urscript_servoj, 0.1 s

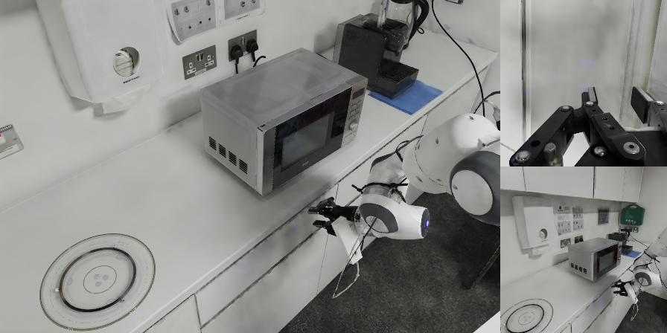R joints -4 26 -4 -128 137 142 -67, 633 -30 -60, 79 29 -53, 50 19 85, 42. Camera 42 561 862, 64 -39 -66, -52 -85 0
servoj([-0.0761, 0.4523, -0.0616, -2.2405, 2.3829, 2.4797, -1.1770])
rq_move(133)

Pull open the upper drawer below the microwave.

servoj([-0.0718, 0.4854, -0.0573, -2.2036, 2.3908, 2.4871, -1.1767])
